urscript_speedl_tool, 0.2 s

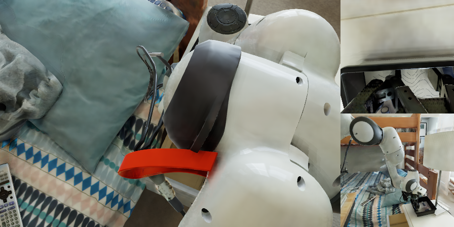R 100 953 497, 1 99 12, -87 -5 49, 44. Camera 1123, 0 91 41, 100 0 0

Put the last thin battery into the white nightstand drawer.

speedl(in_tool([0.004, 0.001, -0.037, 0.00, 0.00, 0.00]), a=5)
rq_move(245)
